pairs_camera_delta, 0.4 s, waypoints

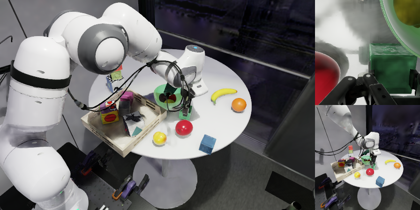R 143 29 1018, 0 71 71, 28 -68 68, 45. Camera 773, 0 -71 -70

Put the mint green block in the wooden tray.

position x=-1 y=-35 z=-36 rotation rx=+0.0 ry=+0.0 rz=+0.0 grip=-39
